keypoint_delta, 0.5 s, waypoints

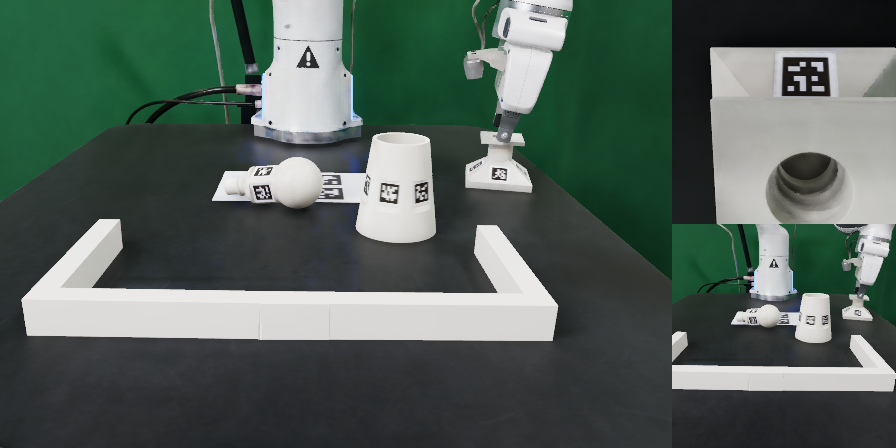R 228 171 861, -15 99 3, 18 0 98, 80. Camera 249, 1 35 94, 100 -3 0

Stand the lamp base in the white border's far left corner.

R499510501500501498500501498
